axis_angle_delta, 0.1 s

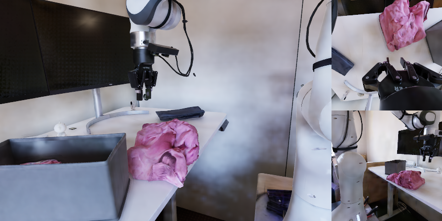R 519 -90 180, 3 5 -100, 12 99 5, 45. Camera 133 512 291, 44 -87 -23, -90 -44 -4

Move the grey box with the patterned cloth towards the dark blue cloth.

position: -0.6 4.5 0.0; rotation: -0.09 0.03 1.00 5.4; gripper: 4.5
